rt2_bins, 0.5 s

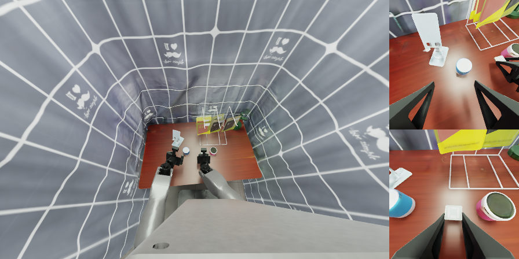R 446 -12 55, 77 1 -64, 1 -100 0, 33. L 420 191 135, 68 -22 -69, -31 -95 0, 82. Base. Camera 161 58 973, 50 0 -87, -1 -100 0

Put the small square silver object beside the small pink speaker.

0 145 143 118 127 128 130 192 128 128 128 128 128 128 21 128 128 128
